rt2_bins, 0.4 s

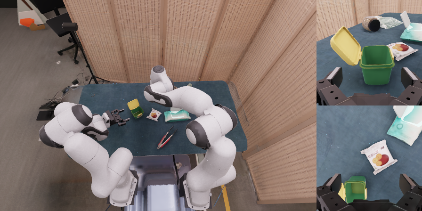R 541 59 231, 7 5 -100, -82 -57 -8, 85. L 467 289 88, 58 -76 -29, -80 -60 -4, 85. Camera -147 33 1242, 53 0 -85, 4 -100 2

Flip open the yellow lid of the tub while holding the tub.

0 129 128 129 128 128 128 0 128 128 127 128 127 128 1
